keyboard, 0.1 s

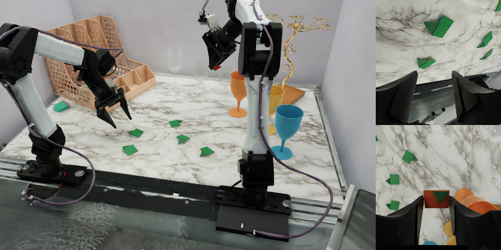R 95 451 1061, -53 77 35, 58 3 81, 39. L -229 602 921, 43 90 7, 86 -43 28, 56. Camera 687, 0 56 83, 100 0 0

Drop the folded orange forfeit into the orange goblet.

R> d21 f6 w8 i1 e3 j1 x5 L> d6 f3 s7 k3 q4 j2 z6
